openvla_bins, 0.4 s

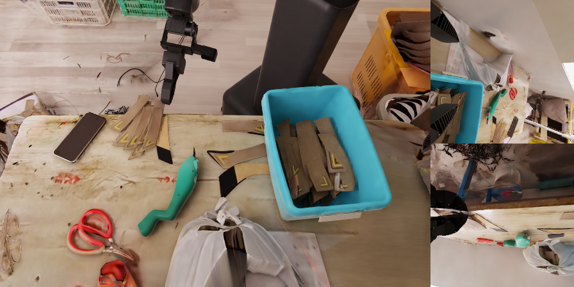R -152 -135 855, -21 98 -3, -5 -4 -100, 4. L 334 60 424, -78 49 39, -30 -84 45, 94. Camera 723, 0 -45 -89

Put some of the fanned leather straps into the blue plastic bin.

127 136 131 127 129 128 119 128 128 128 128 128 128 255
